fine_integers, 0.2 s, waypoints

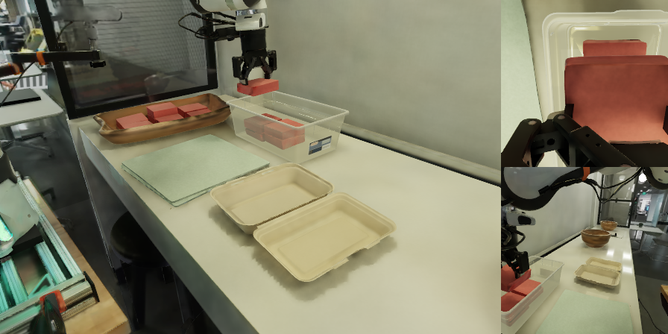R 716 77 160, 2 -3 -100, 99 -12 2, 78. Camera 25 -689 409, 58 68 -45, 75 -66 -5
71603,7735,15968,23210,20637,-47,7780

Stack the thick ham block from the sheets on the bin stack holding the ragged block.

72994,7448,15040,23209,21139,-99,3751
